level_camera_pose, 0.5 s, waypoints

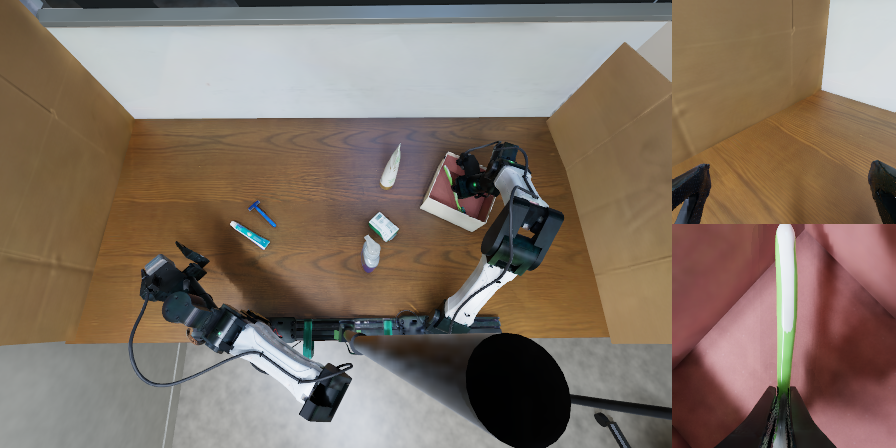R 407 860 427, -23 92 32, 94 13 31, 7. L -409 667 141, -71 9 70, 70 0 71, 92. Camera 903, 0 95 33, 100 0 0
R602715357477592532594513531007 L398667285429509570570500571092

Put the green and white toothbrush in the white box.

R601719354476593528594515530000
